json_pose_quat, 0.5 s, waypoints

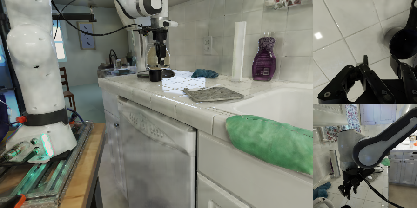R 438 379 106, 1 7 -100, -5 100 7, 44. Camera 271 -630 185, 13 95 -29, 99 -14 -5
{"arm": {"position": [0.438, 0.379, 0.106], "rotation": [0.005, -0.025, 0.999, 0.034], "gripper": 0.044}}

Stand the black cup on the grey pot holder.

{"arm": {"position": [0.416, 0.407, 0.112], "rotation": [0.000, -0.016, 0.999, 0.045], "gripper": 0.043}}
